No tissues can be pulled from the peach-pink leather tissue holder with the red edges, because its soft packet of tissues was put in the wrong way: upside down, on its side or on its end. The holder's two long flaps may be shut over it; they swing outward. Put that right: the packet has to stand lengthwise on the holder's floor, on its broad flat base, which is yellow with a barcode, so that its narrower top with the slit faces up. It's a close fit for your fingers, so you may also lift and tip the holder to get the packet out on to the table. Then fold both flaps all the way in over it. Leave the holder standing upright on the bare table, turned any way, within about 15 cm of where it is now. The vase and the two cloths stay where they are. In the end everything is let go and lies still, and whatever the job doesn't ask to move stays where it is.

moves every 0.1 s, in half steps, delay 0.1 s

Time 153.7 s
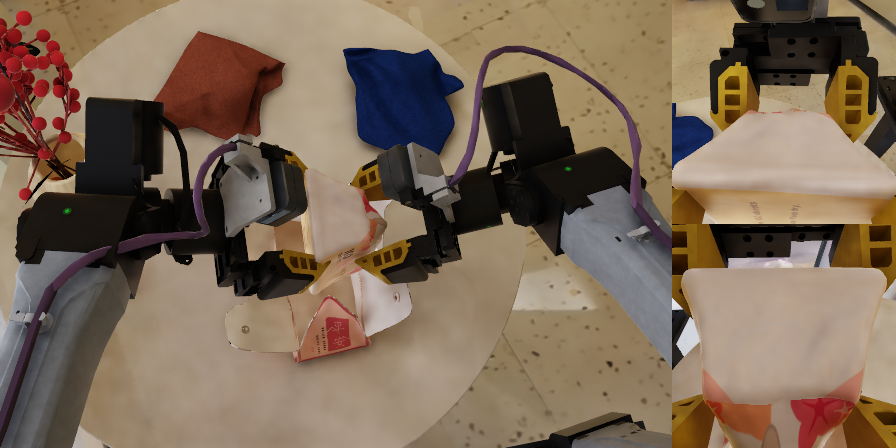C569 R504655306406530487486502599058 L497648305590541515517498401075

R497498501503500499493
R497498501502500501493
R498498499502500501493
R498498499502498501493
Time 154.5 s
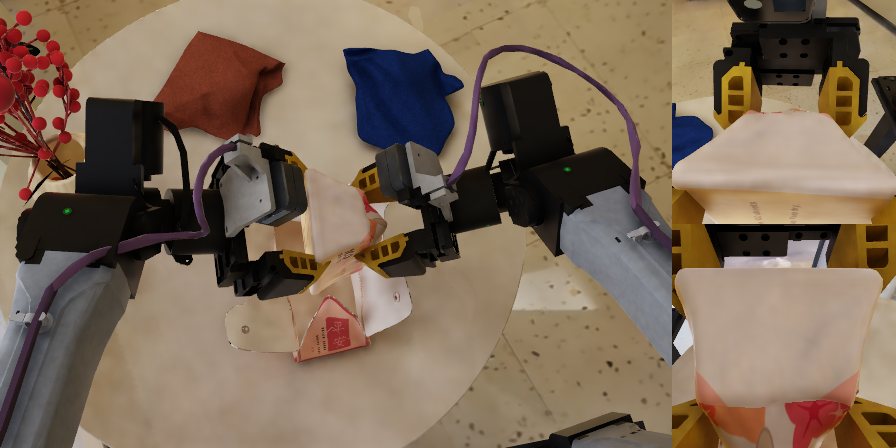C569 R504655306406530487487502599051 L497648305590541515517498401079

L497498501500500500513
R506498506 L497498501500500500505
R506498506 L482492495
R506498506 L468484491
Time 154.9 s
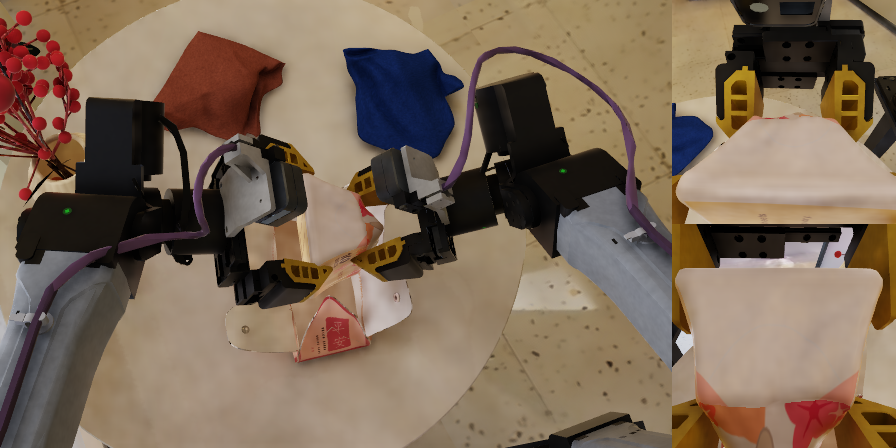C569 R503655305406530486485500599051 L497648305590541515517499402092

R500496507496520488500 L454478487499498502500
R497492512493538474500 L451472481499498502500
R497490517492554464500 L446476473495488504500
R492496523491562459500 L441480465492478509500
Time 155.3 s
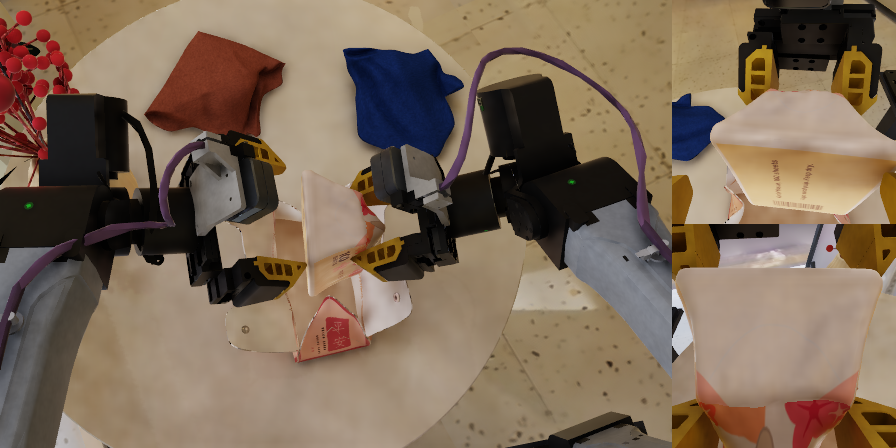C569 R503652304407537495495501600051 L488646305588543520522500403092

R495508535487572456500 L437482458489466514500
R498516544486578455500 L432492454485458519500
R501512548489584458500 L428506457478452519500
R502500549491588461500 L426516463474450519500
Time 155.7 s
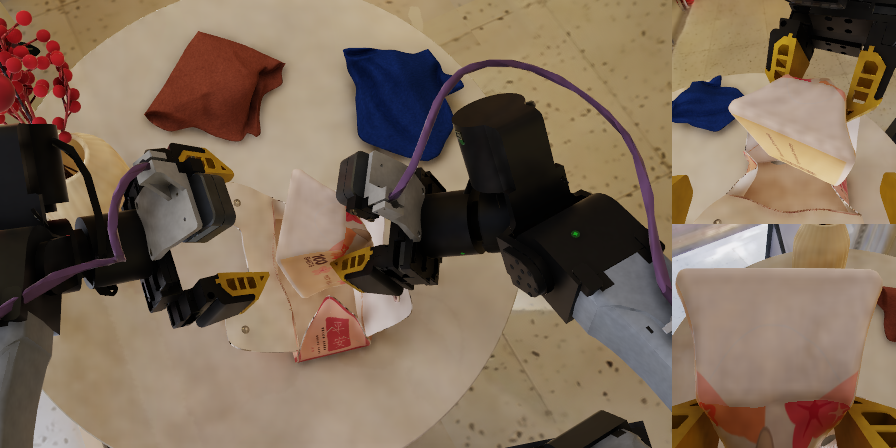C569 R500654304419556514521506598051 L478640300579548537540505408092

R503494547493592467500 L425520465471448520500
R507492549494596472500 L424520463471448520500
R508496548493602477500 L445522470475462513500
R506500546494606480500 L469524478479476508500
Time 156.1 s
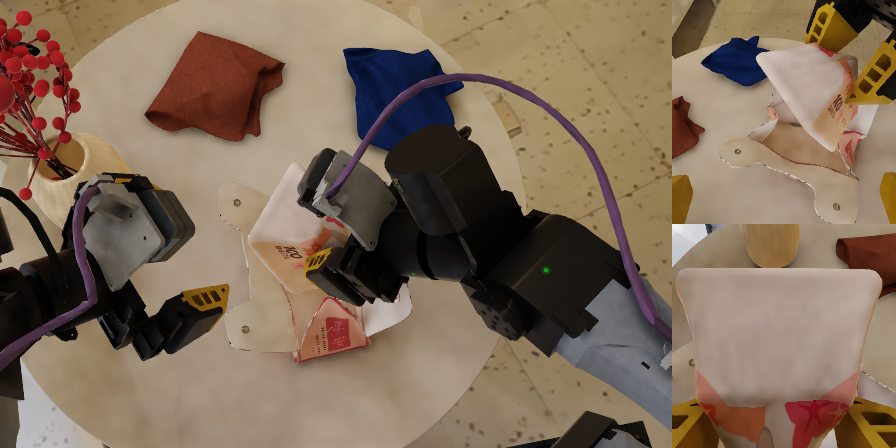C569 R497653304437569535552505586051 L468639296563557552561505421092

R503508544495608482500 L487524487480488502500
R505508544495610485500 L492524490483492501500
R509508541500606488500 L495520490486494500500
R512508541504602490500 L496518491487496499500
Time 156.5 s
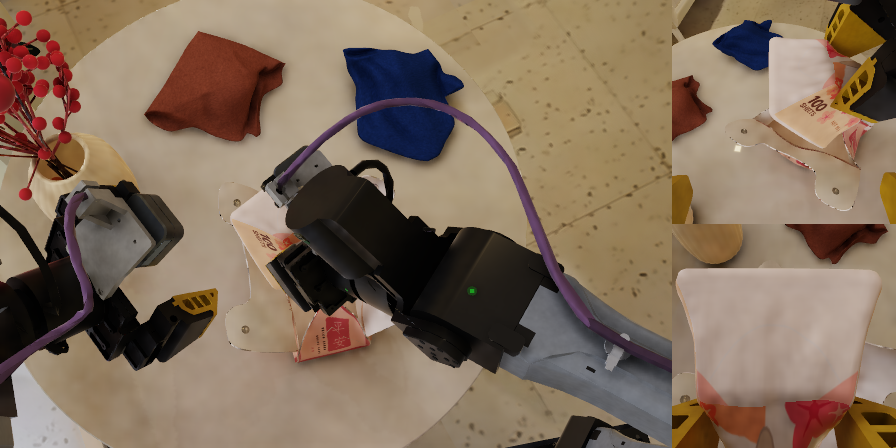C569 R493656304461578549581504559051 L467640295561560552564503423092

R518522535507582493500 L497516493489498498500
R522534533510564495500 L498512496493498500500
R524546529512546496500 L498508499
R519554526515532495500 L497504501
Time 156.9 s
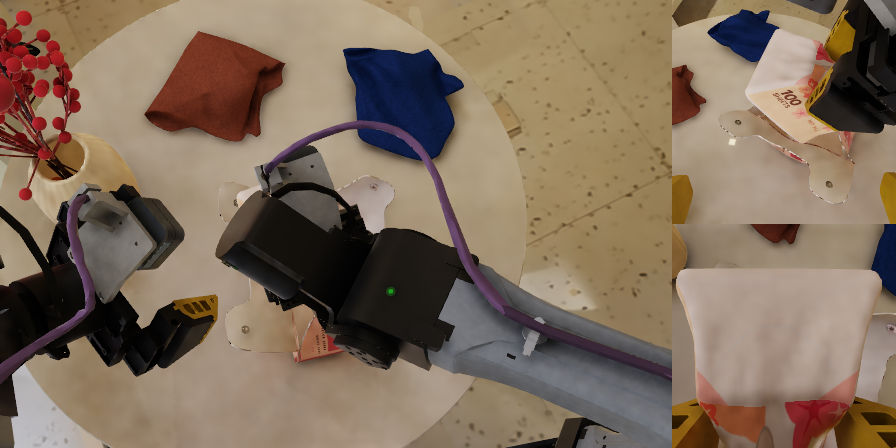C569 R493660305478581555594503534051 L466642294560562550565500424092

R516548524513524494500
R505526527515518498500
R496504528518516502500
R496498528518514502500
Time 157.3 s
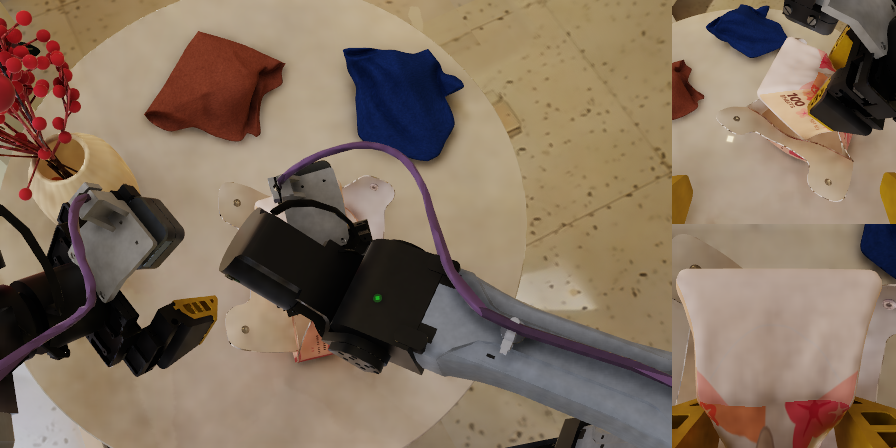C569 R495666305482582555595501530051 L466642294560563550565499424092

R500500526517514499500
R503500525517514499500
R504502524515512498500
R505500518511510498500
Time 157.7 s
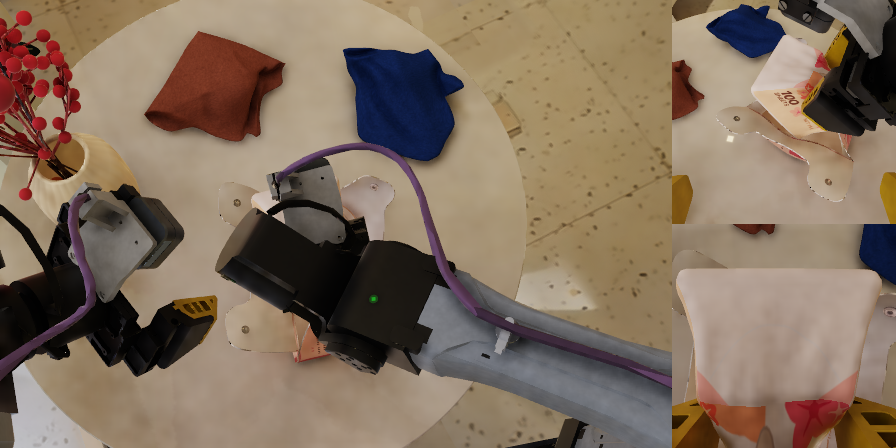C569 R494666306483580558596501527051 L466642294560563550565499424092

R506496513509506496500
R505496508507504497500
R504496505
hold
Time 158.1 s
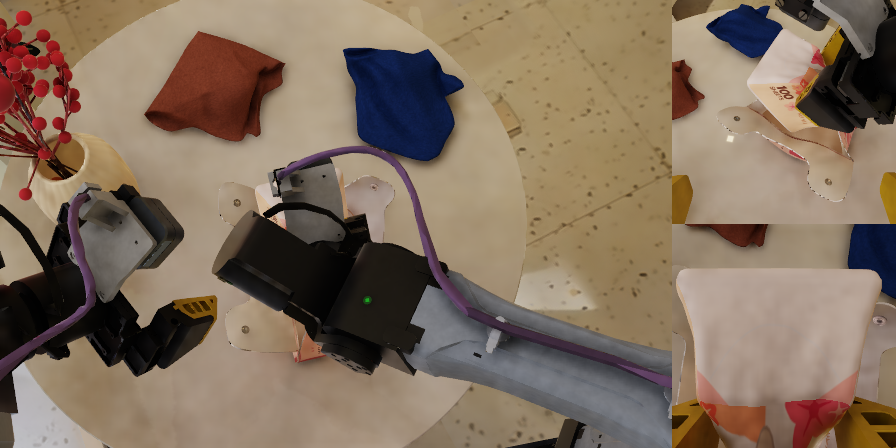C569 R495666308486577562597499524051 L466642294560563550565499424092

hold
hold
hold
R500520500
R502540501
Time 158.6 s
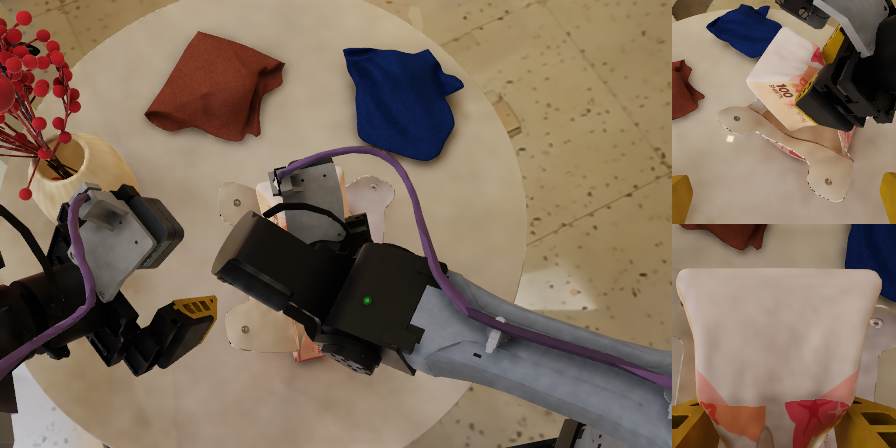C569 R495666308486577562597499524051 L466642294560563550565499424092

R503556502
R501560503497502501500
R497548498494502501500
R494540494491502504500
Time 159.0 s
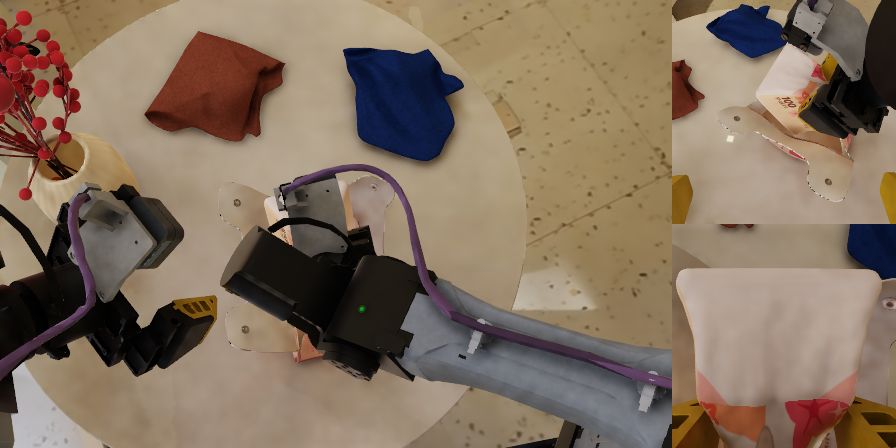C569 R496675307488578561597496524051 L466642294560563550565499424092

R499536487485502502500
R500538481478500501500
R500536481464500496500
R502534482455500493500
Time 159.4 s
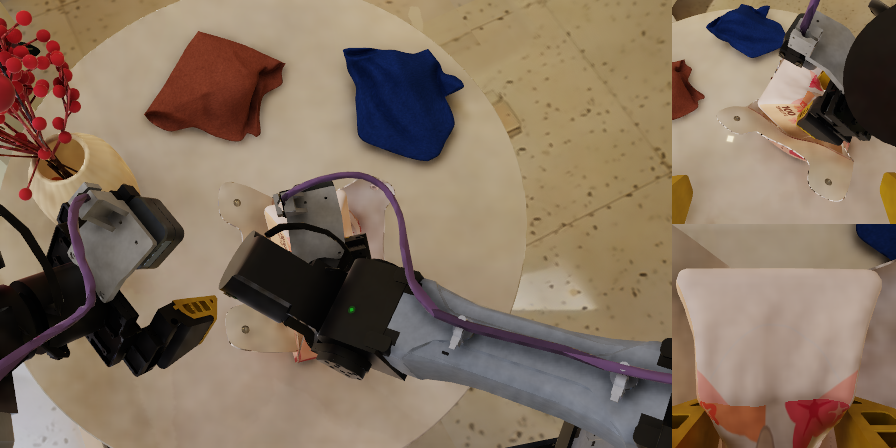C569 R495680306489582556597497524051 L466642294560563550565499424092

R504524486445500489500
R505514489442500491500
R506514487438498489500
R509518482435496487500
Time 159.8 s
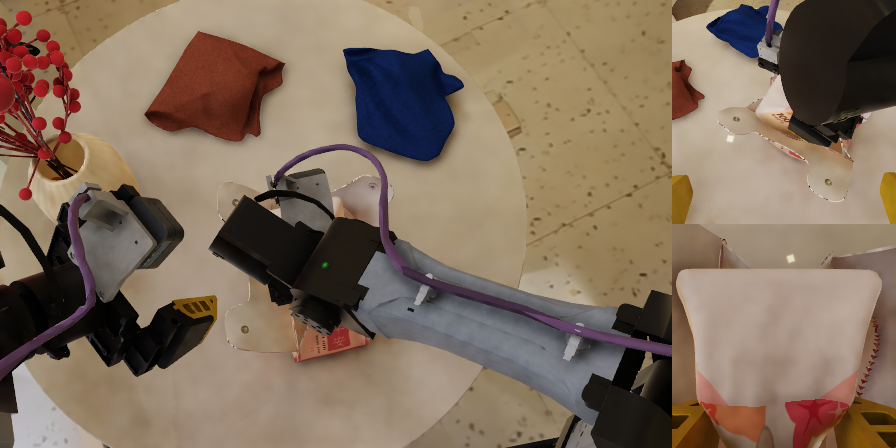C569 R494683308493592538598499521051 L466642294560563550565499424092

R510522480431494485500
R511520479431492485500
R514520474431492485500
R515524472431492485500
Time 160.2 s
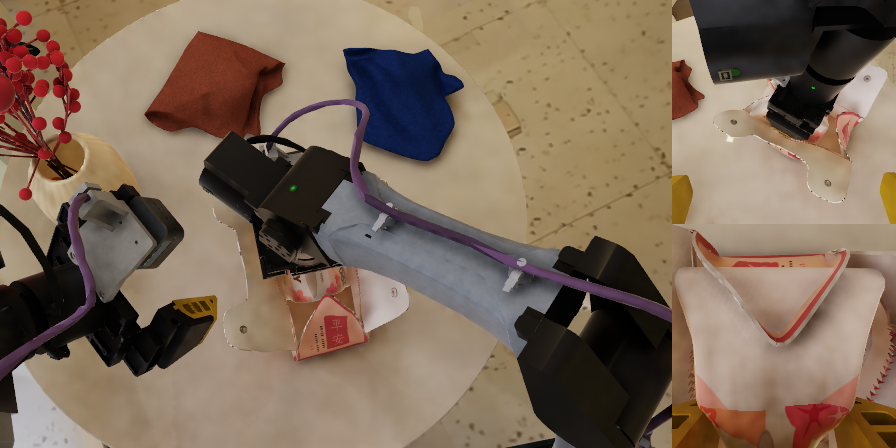C569 R492685311499599514598498521051 L466642294560563550565499424092

R519530470431494485500
R519536470431496485500
R520534468445496489500
R519540470454496490500
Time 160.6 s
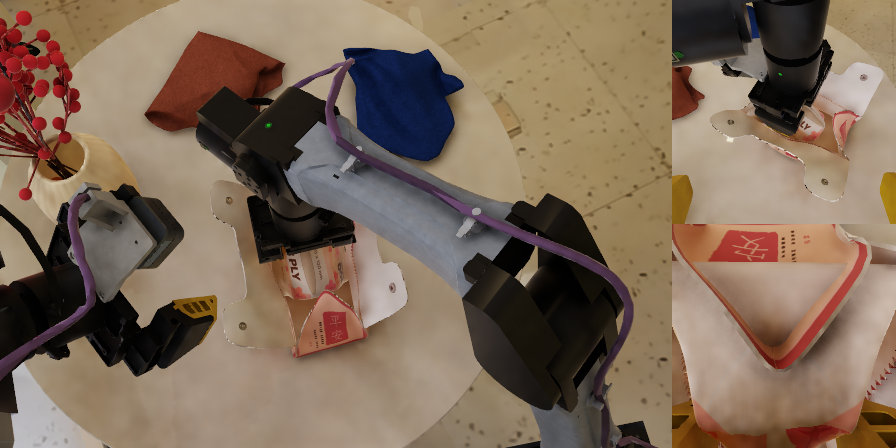C569 R492686311504600492597498522051 L466642294560563550565499424092

R520546472463498491500
R516550475465498492500
R516556475468498491500
R516562475468498491500
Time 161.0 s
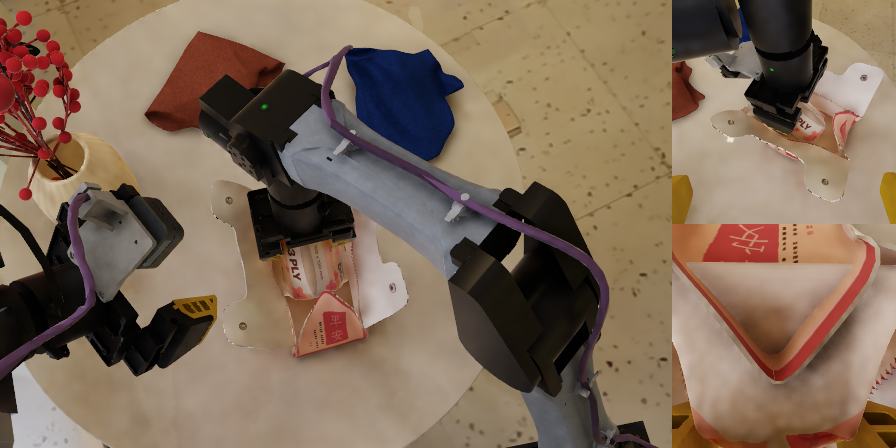C569 R492686311504599487597499523051 L466642294560563550565499424092

R515566476468498491500
R515566476468498491500
R516566475470498491500
R519566474470498491500
